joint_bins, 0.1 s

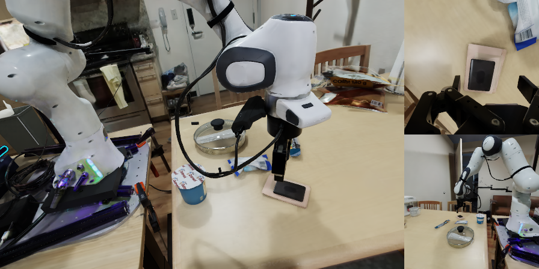R joints -11 28 -11 -123 7 150 9, 520 -221 81, -2 -2 -100, 58 82 -3, 88. Camera 316 -581 475, 5 84 -54, 97 -17 -17

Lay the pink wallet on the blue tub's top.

128 130 128 129 129 129 129 254
